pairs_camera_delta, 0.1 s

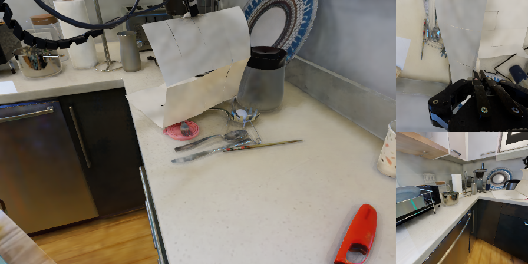R -14 -299 627, 30 67 68, -52 -48 71, 7. Camera 411, -1 -83 -56

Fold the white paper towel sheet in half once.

position x=-14 y=-21 z=+45 rotation rx=-0.6 ry=+0.1 rz=+0.1 grip=-7
